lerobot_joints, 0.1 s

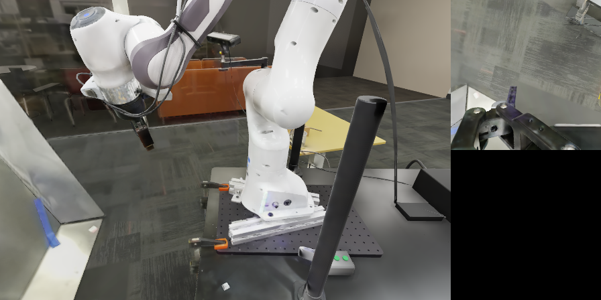R joints 14 -23 -9 -156 -33 124 -6, 358 -46 260, -4 -42 -91, -53 78 -34, 88. Camera 114 581 556, 1 -88 -47, -100 -1 0
{"j1.pos": 14.4, "j2.pos": -22.5, "j3.pos": -8.6, "j4.pos": -155.7, "j5.pos": -32.8, "j6.pos": 124.4, "j7.pos": -5.8, "grip.pos": 100}

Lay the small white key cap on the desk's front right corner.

{"j1.pos": 19.5, "j2.pos": -14.5, "j3.pos": -4.0, "j4.pos": -158.6, "j5.pos": -50.4, "j6.pos": 139.6, "j7.pos": 2.5, "grip.pos": 100}
